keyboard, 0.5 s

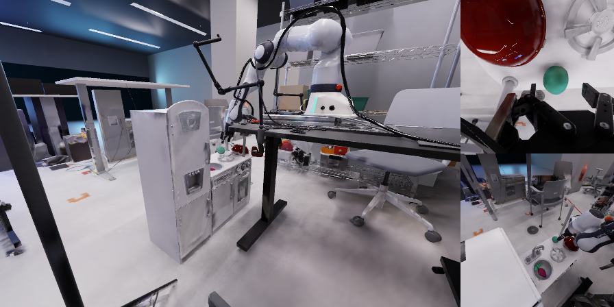R -38 329 1395, -25 95 19, -61 0 -79, 75. Camera 434, 0 29 96, 100 0 0

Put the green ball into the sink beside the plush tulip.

> a1 x1
